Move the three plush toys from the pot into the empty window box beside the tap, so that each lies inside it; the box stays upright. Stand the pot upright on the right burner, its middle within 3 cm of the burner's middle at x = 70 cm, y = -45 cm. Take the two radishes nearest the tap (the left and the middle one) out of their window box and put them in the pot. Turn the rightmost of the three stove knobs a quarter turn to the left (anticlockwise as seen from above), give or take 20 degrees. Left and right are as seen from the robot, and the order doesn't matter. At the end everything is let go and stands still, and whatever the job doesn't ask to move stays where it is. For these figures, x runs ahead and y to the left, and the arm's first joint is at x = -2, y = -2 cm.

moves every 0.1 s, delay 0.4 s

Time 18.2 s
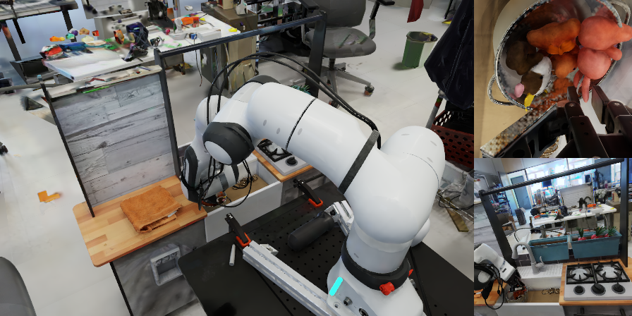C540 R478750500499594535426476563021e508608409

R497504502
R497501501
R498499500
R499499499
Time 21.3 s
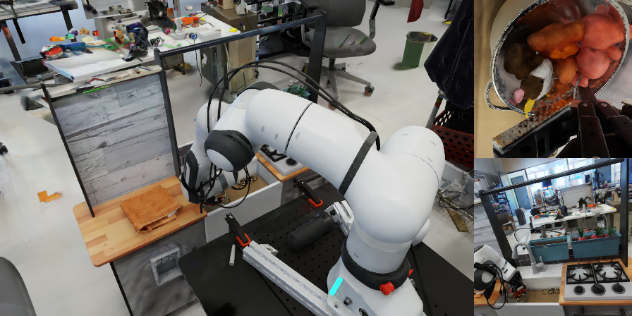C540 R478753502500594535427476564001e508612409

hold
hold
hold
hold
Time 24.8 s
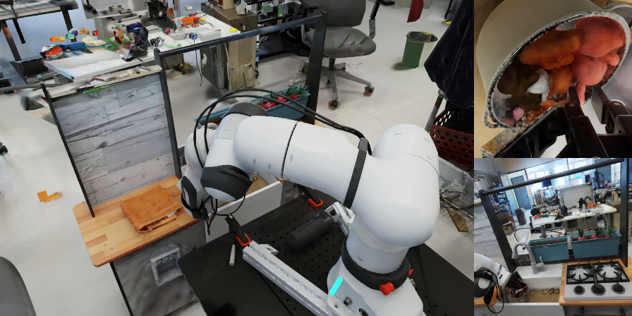C540 R477754503504587549427469561021e503621399

R501499498
R501499498
R501499498
R501499498
R501499498
hold
R500500498
R499501498
R499501498
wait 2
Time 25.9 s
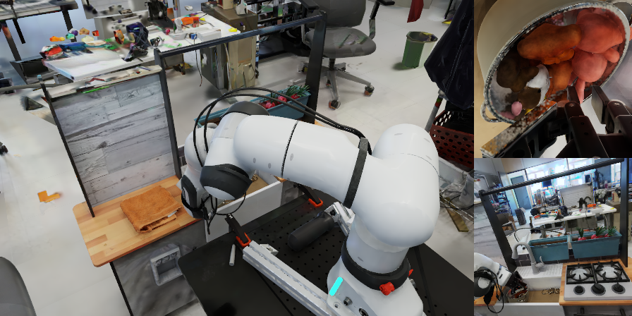C540 R477754503505587549427470561021e503620399

hold
hold
hold
R500501501499500500479
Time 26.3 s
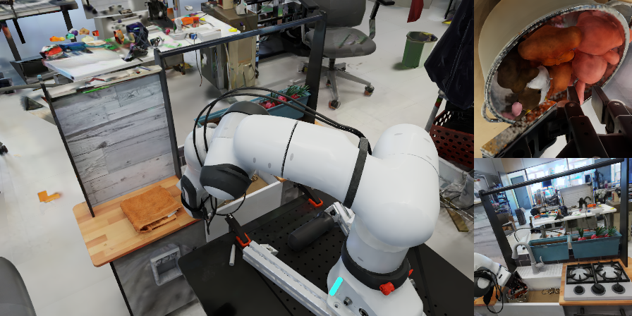C540 R477754503505587549427470562021e503620399

R500501501499500500479
R500501501500500500482
R500500501500500500492
hold
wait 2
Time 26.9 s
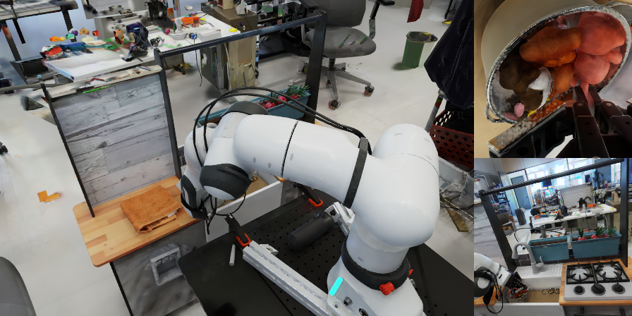C540 R477754502505588548427470562006e503620399

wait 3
R500493500
R501486498
R503477495
R504469492
R504463489
R505460487
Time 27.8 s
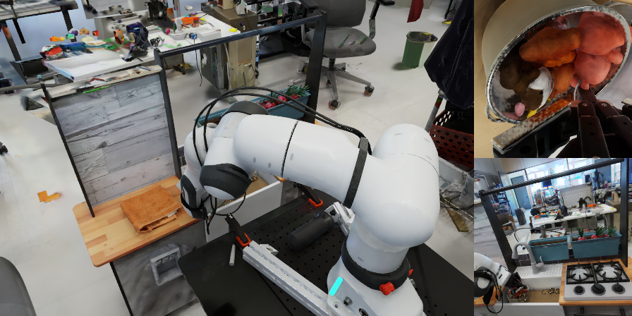C540 R477754502505588548427470562001e502619399

R505466487
R505473487
R505483490
R504490493
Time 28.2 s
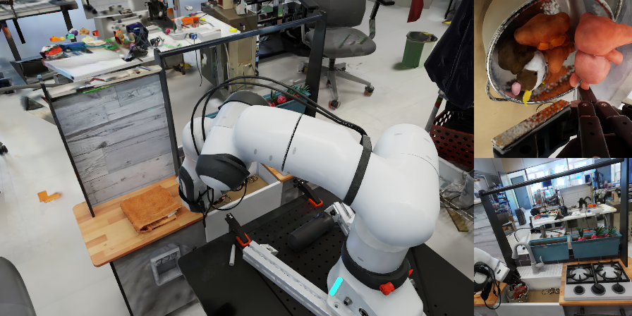C540 R478747502505588547427471562001e501613399

R503495496
R502497498
R501497500503499501499
R501496500503499501499
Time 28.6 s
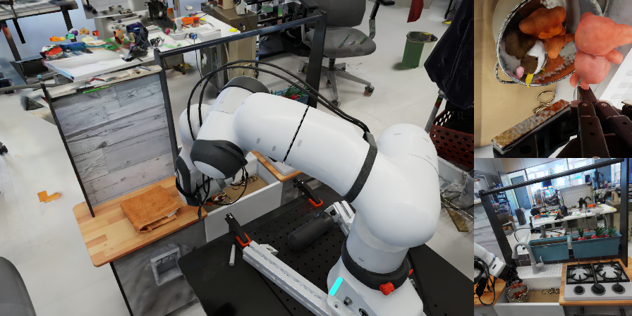C540 R478740500505589546427472563001e500605398

R501497500
R500497500
R499498500
R499498500
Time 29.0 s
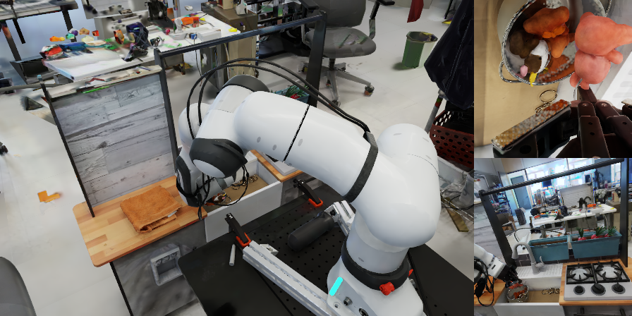C540 R479740499505588547427471562001e500604397

hold
hold
hold
hold
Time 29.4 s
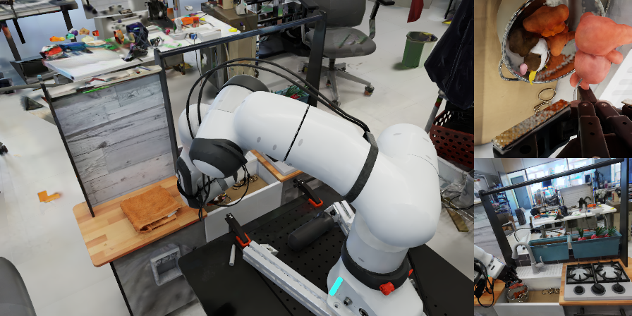C540 R479739499504588548427470561001e500603397

hold
R503489498
R506478495
R515458494
R522441493499501501499
R533430503498503503499
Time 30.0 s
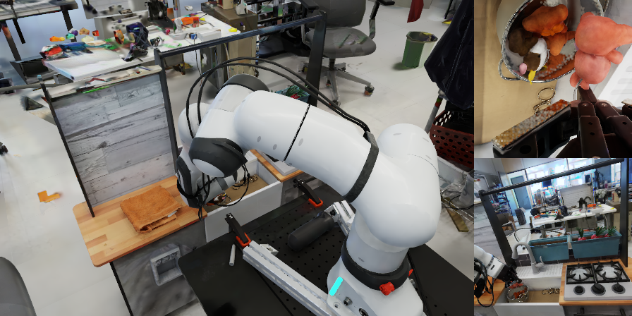C540 R479738499504588548427470562001e500601397

R542425513498504505499
R550424523497505507499
R553425529497504508499
R551427531497504509499
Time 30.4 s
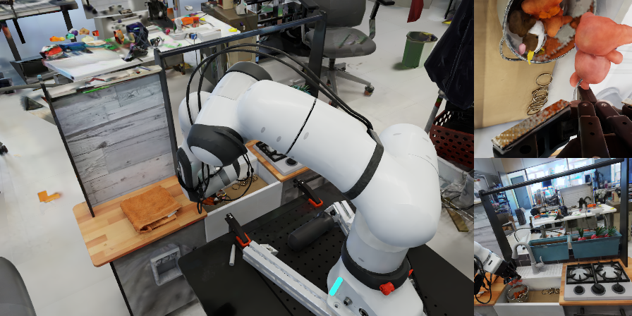C540 R483726499504587550428468561001e503591398

R548427532497503510499
R539431539497503510499
R533436546497503510499
R515451560497504509499
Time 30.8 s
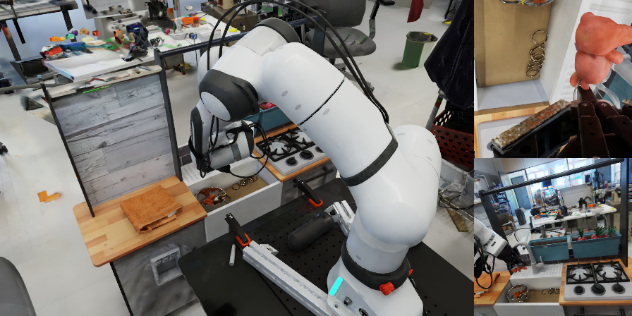C540 R496708507502587549432465565001e512574403

R499466572497504508499
R479485582497503507499
R467502589498503506499
R460524580499503504499
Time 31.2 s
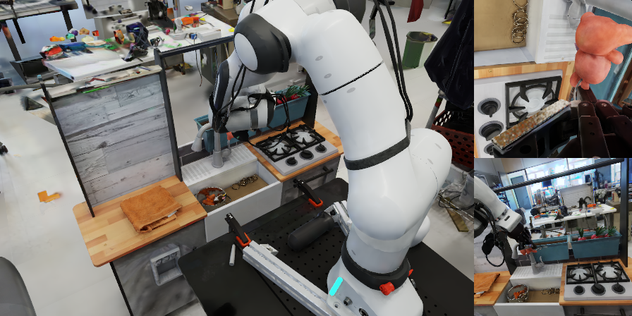C540 R510685522495587548440459568001e529559411

R457543569499504503499
R460556544499504502499
R463561525500503501499
R468559511
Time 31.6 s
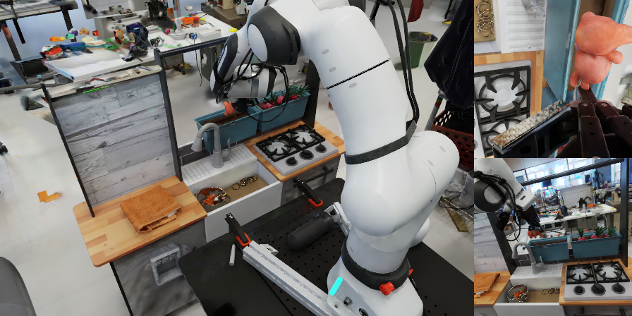C540 R505676539490588547444456570001e533561416

R472553505
R477540505501503500499
R482531505502503500499
R489520508502503500499
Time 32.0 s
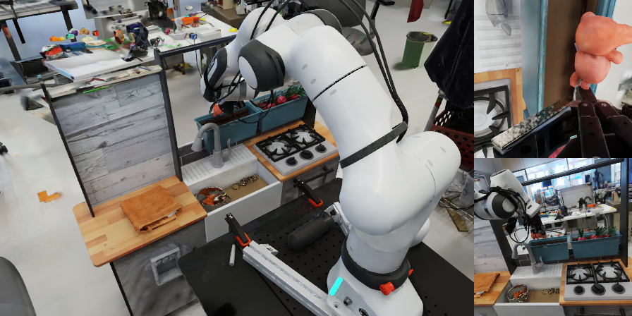C540 R493690548488588545445456571001e528578423

R495513509502503500499
R499509510502503500499
R500507510501503500499
R501507510501503500517
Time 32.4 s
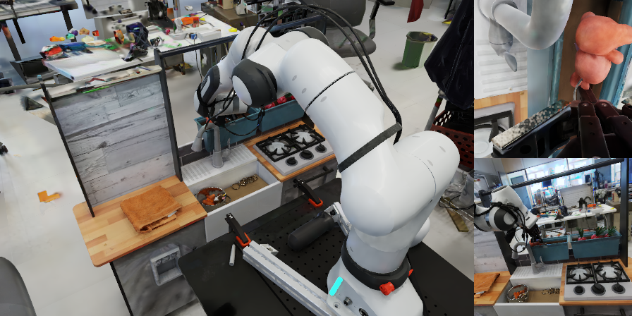C540 R487699546488589545445457571001e526585424

R501508509501503500517
R502508508501503499514
R502507506501502499505
R501504504
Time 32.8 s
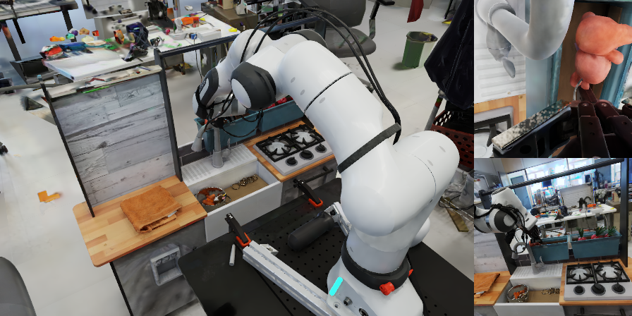C540 R486699547488588545445456571004e525587424

hold
R499498500
R499497499
R500498498
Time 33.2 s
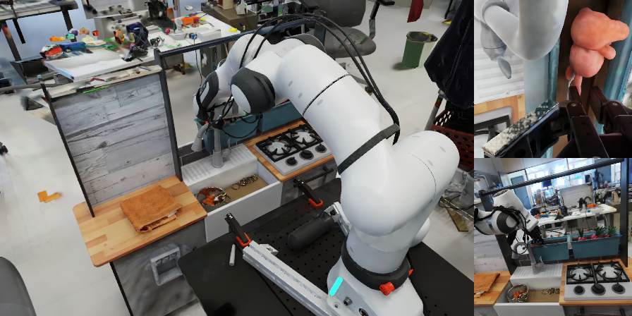C540 R486701549489588546447455572018e525589424

R500499497
R501499496
R501500496
R501500497
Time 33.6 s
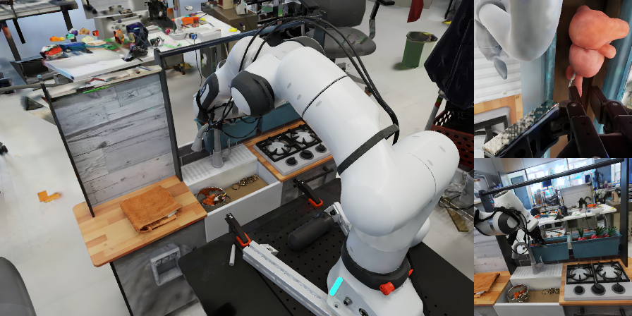C540 R486701550489588547447455572018e525591425

R502500497
R502500497
R502500497
R501499497
R501499497
R500498498
R500498498
R500498498
R500498499
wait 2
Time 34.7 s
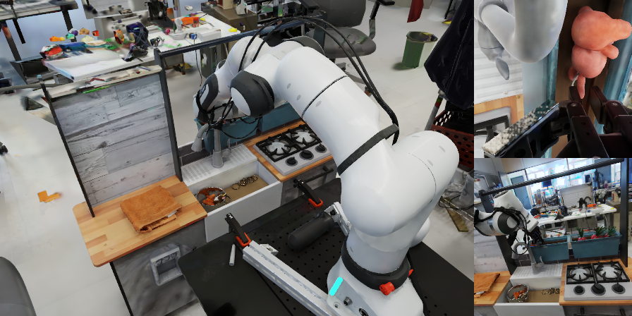C540 R486702549489588547447455572018e525591424

hold
hold
hold
R500489497
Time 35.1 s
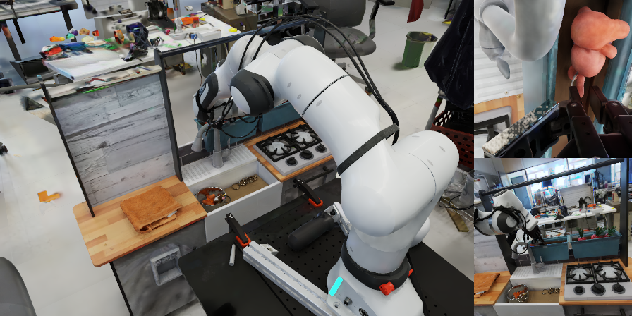C540 R486701549489588547447456572018e525589424

R501478495
R506463484500494499500
R510452473500488498500
R518459459501477496500
R523469447502468495500
R526483441503462494500
R529490441503459493500
